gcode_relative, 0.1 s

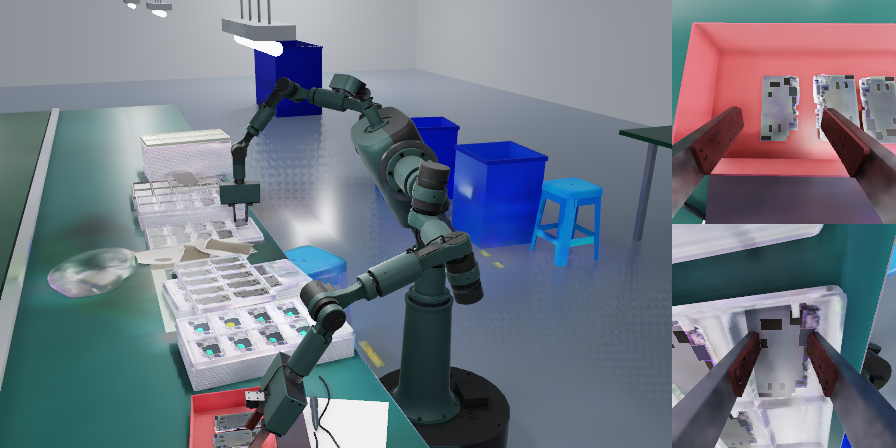R 650 -563 29, 2 0 -100, -100 -7 -2, 36. L 641 814 77, 54 1 -84, 2 -100 0, 60. Base. Head 11 62. Camera 638 1837 871, -14 -93 -34, -99 15 0

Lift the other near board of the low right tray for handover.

T1 G91 G1 X0.4 Y-0.4 Z1.3 A0.0 B0.0 C0.0 S35.2
T2 G91 G1 X0.0 Y0.0 Z0.0 A0.0 B0.0 C0.0 S60.0
